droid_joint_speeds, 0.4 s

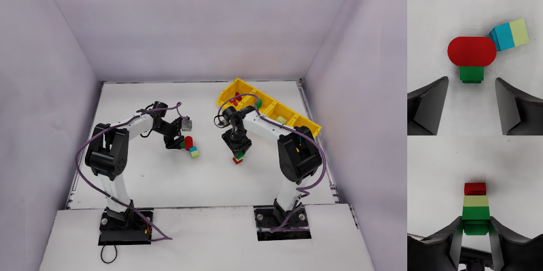R joints 29 104 74 -58 0 -1, 263 -157 66, 4 2 -100, 50 -86 0, 31. L joints -19 108 70 -33 39 61, 343 104 48, 4 -68 -74, -100 -6 1, 64. Camera -171 6 947, 51 -1 -86, -2 -100 0

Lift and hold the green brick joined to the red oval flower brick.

[0.00, 0.01, -0.01, 0.00, 0.01, 0.00, 1.00, 0.00, 0.06, -0.05, 0.06, 0.01, 0.01, 0.33]
